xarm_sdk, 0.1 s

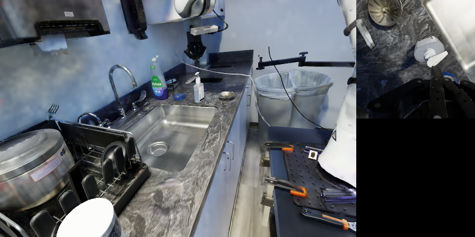R 556 -405 218, -1 0 -100, 67 74 -1, 0. Camera 294 536 402, 36 -81 -46, -93 -34 -14
arm.set_servo_cartesian([556.3, -404.6, 218.1, -179.7, -0.2, 137.8])
arm.set_gripper_position(0)

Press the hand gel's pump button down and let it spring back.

arm.set_servo_cartesian([557.0, -404.9, 199.4, -179.8, -0.2, 137.8])
